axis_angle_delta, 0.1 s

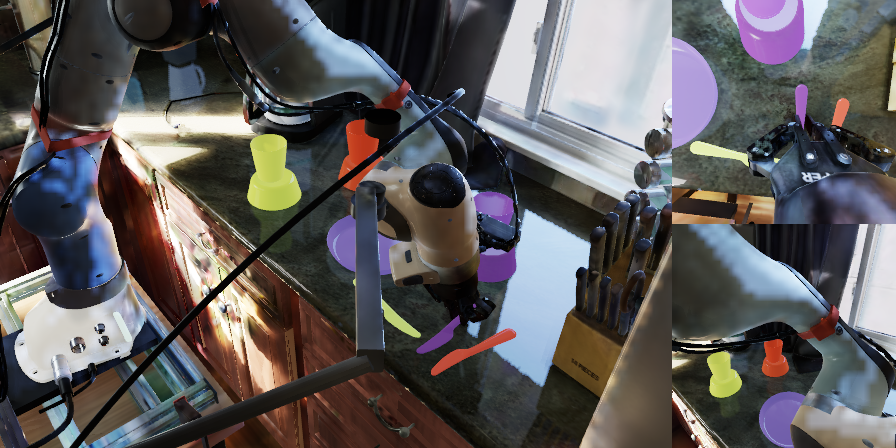R 460 -438 16, 35 4 -94, 13 -99 0, 16. Camera -147 -859 746, 50 62 -60, 78 -62 0

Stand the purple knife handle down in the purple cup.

position: -0.2 0.1 4.2; rotation: 0.35 0.85 -0.40 0.2; gripper: 0.0
